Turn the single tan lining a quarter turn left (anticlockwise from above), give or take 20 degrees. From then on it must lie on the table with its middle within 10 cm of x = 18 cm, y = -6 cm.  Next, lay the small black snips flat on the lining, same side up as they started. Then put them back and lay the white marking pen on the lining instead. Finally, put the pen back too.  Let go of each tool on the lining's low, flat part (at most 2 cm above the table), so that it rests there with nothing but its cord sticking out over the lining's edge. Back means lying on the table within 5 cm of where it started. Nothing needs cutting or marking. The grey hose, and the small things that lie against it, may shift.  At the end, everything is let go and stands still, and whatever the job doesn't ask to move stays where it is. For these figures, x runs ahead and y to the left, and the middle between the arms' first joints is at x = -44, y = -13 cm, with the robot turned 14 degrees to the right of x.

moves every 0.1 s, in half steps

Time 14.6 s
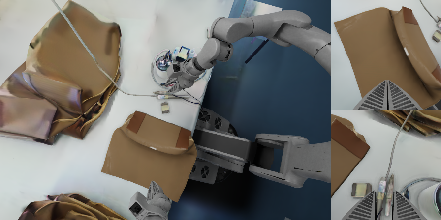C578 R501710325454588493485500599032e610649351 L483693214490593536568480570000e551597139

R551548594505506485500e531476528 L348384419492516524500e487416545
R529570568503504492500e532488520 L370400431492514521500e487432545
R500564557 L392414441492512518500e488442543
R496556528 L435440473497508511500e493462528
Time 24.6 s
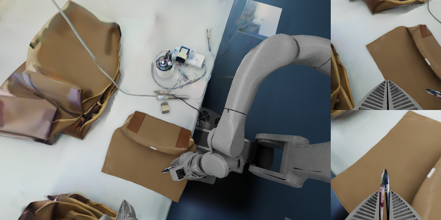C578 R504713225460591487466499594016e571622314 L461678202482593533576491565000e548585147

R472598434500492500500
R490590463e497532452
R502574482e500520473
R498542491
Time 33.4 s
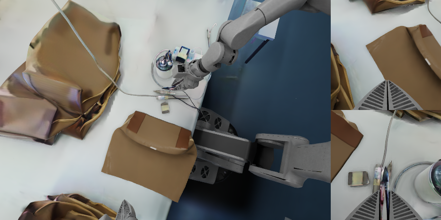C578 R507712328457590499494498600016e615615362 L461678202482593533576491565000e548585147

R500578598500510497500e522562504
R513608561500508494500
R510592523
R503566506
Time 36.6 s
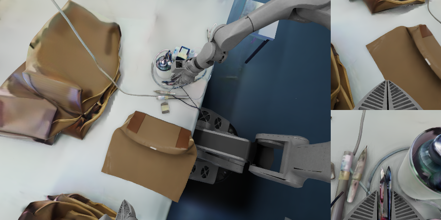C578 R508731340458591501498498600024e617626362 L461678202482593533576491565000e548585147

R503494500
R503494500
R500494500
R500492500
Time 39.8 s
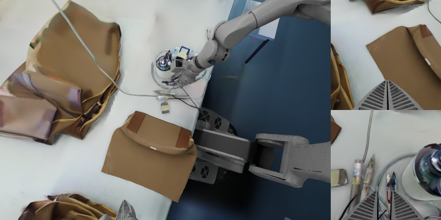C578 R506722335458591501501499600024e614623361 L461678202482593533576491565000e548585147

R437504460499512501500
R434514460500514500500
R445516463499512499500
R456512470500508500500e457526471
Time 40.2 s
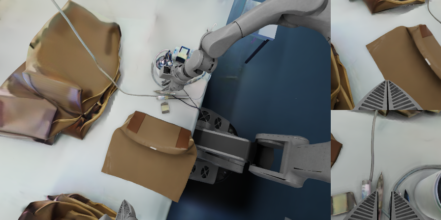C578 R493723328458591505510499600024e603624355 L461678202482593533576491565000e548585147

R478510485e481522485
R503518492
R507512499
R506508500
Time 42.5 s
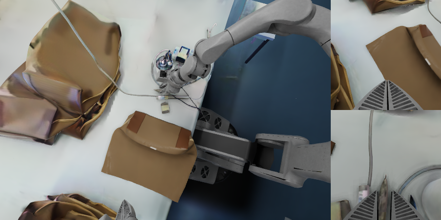C578 R491731328459591505512500599024e599629352 L461678202482593533576491565000e548585147

R496500504
R496498504
R496498504
R496498504
R496500501
hold
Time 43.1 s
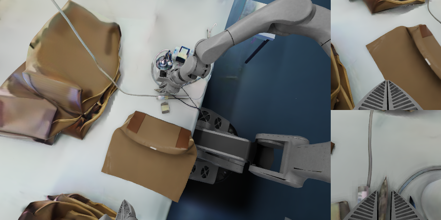C578 R491731329459591505512499599024e599630352 L461678202482593533576491565000e548585147

R499500501500502500495
R499498501500502500495
R500498500500500500491
R500498497499500501491
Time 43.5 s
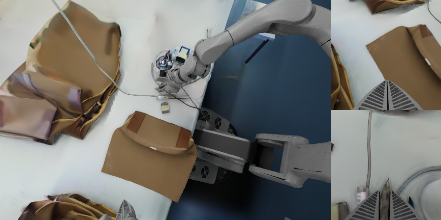C578 R491731329459591506512499599017e599630352 L461678202482593533576491565000e548585147

R500498497499500501492
R500500500500500500495
R500500500500500500495
R501474499500500500506
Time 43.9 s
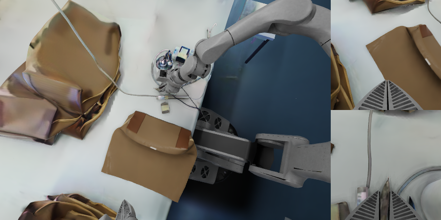C578 R491731329459591506512499599017e599629352 L461678202482593533576491565000e548585147

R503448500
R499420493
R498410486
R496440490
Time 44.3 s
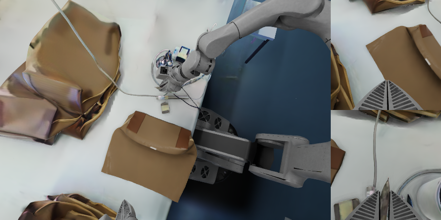C578 R492718327459591505512500599017e600624354 L461678202482593533576491565000e548585147

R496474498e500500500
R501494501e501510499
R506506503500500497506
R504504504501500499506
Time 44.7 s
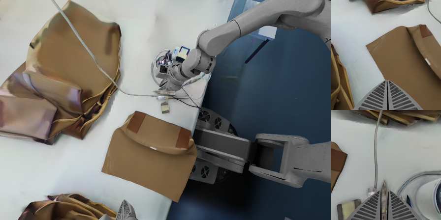C578 R491716327459591505512500599010e600624354 L461678202482593533576491565000e548585147

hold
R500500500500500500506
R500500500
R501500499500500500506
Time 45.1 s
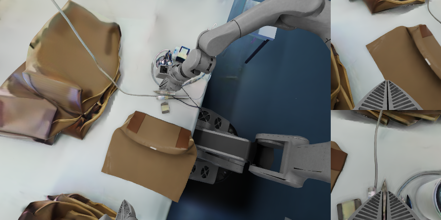C578 R492716326459591506512500599006e600624354 L461678202482593533576491565000e548585147

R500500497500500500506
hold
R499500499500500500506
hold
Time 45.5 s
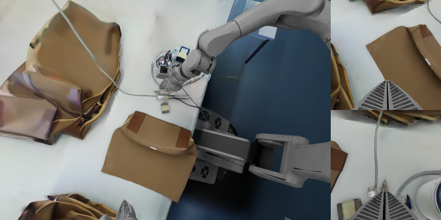C578 R492716326459591506512499599000e600625354 L461678202482593533576491565000e548585147

R499500499500500500506
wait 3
R501516501500500500525
R503534503500500500525
R503544500500500500516
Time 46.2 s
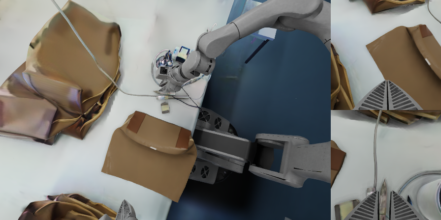C578 R491720327458591506512499599022e600626353 L461678202482593533576491565000e548585147

R506546500
R504528499
R503512500
R500504500
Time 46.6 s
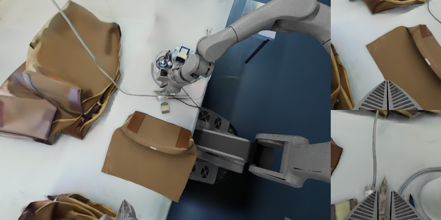C578 R492724327459591506512499599023e600628353 L461678202482593533576491565000e548585147

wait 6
R494508500
R490514501
R490514498500502500500
R496516498
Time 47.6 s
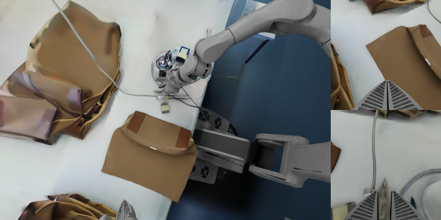C578 R490727326459591506513499599023e599629352 L461678202482593533576491565000e548585147

R500518500
R501512501
R501510501
R501514504
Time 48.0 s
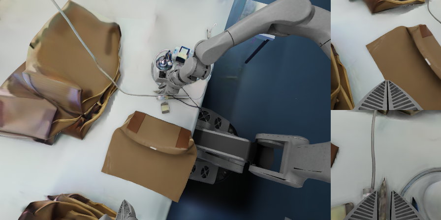C578 R490729327459591506513499599023e599630351 L461678202482593533576491565000e548585147

R503516506
R501514504
R500510503
R501508501
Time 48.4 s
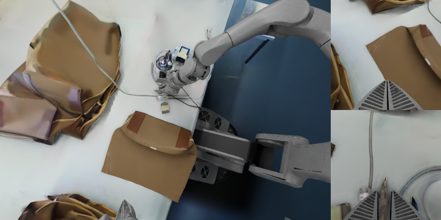C578 R490732328459591506513499599024e599631351 L461678202482593533576491565000e548585147

R500504500
hold
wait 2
R500500500500500500495
R500500500500500500495
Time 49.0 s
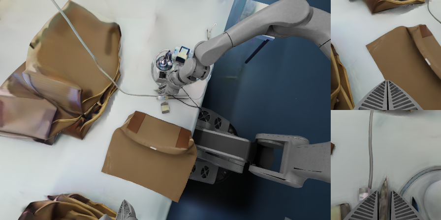C578 R490732328459591506513499599022e599632351 L461678202482593533576491565000e548585147

R500500500500500500491
R500500500500500500491
R500500500500500500492
R501500501500500500493
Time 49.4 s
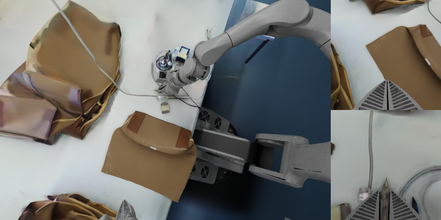C578 R490732328459591506513499599016e599632351 L461678202482593533576491565000e548585147

R500500500500500500495
R500488500500500500495
R500476500500500500506
R501454499
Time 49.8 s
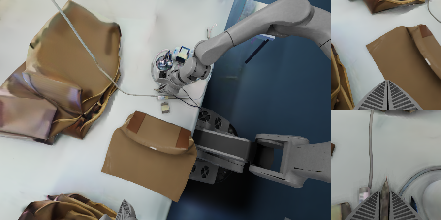C578 R491730328459591506513499599016e599630352 L461678202482593533576491565000e548585147

R500438494
R499430490
R501430486
R499454490
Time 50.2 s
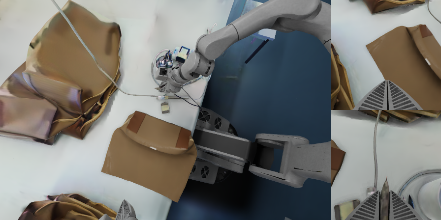C578 R491719326459591506513499599016e599626353 L461678202482593533576491565000e548585147

R497478497
R500492500
R500494497
R500494497
R499494499
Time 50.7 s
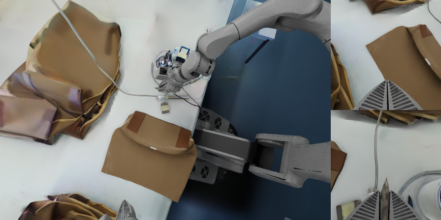C578 R491718326459591506513499599016e599625353 L461678202482593533576491565000e548585147

R499494499
R500496500
hold
hold
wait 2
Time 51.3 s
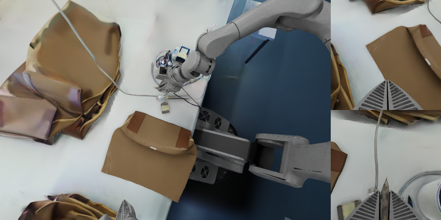C578 R491717326459591506513499599016e599625353 L461678202482593533576491565000e548585147

R505494482500498500500
R510488464500494500500
R514478436499490501500
R518470416499486501500
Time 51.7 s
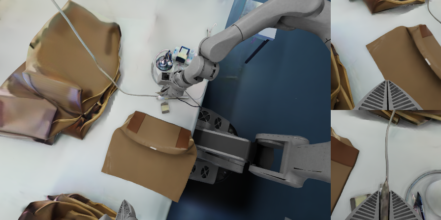C578 R494715316459591504508499600016e599624353 L461678202482593533576491565000e548585147

R524466392500482500500
R529464377501480501500
R529468365500478503500
R531476364499478501500
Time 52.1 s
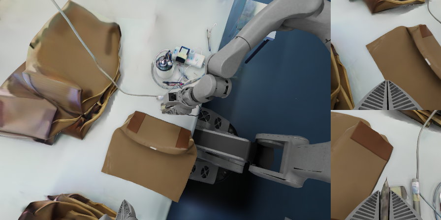C578 R500708292459591498494499600016e594622350 L461678202482593533576491565000e548585147

R531482364500476500500
R529486363500476500500
R531490361499476501500
R532492360499476501500
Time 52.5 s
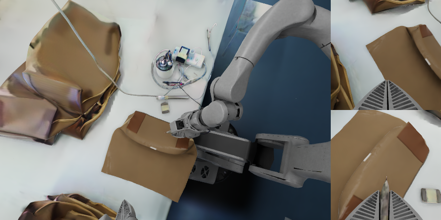C578 R507705266459591491477499597016e586620341 L461678202482593533576491565000e548585147

R532496357500476500500e448478437
R528500356500476500500e446476425
R500508360499476501500
R481522363500476500500
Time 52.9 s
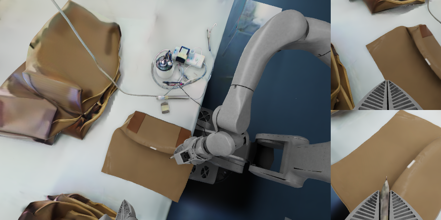C578 R509706238461591484462500592016e576618326 L461678202482593533576491565000e548585147

R455544379500476500500
R440558390500478500500
R455580424501486499500
R476594446501490499500
